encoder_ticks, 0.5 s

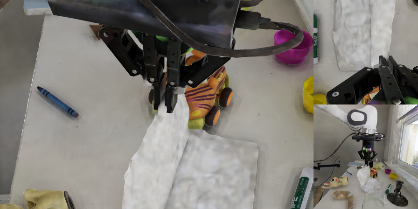R joints 8 -16 -20 -128 -6 115 -60, 461 -117 124, 0 -1 -100, -78 62 -1, 9. Camera 315 -473 470, 26 69 -68, 93 -36 0
2134,1868,1820,589,1979,3351,1361,9

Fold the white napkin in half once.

2134,1947,1797,662,2005,3353,1321,0
